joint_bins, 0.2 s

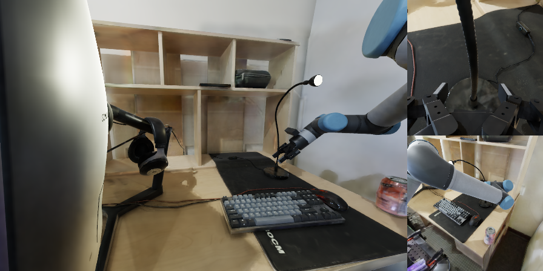R joints -213 -45 78 -110 -47 -108, 741 -123 100, 24 66 -71, 94 -35 0, 75. Camera 135 385 339, 97 -17 -16, -17 -99 0

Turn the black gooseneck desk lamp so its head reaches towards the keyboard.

128 128 128 128 128 128 255
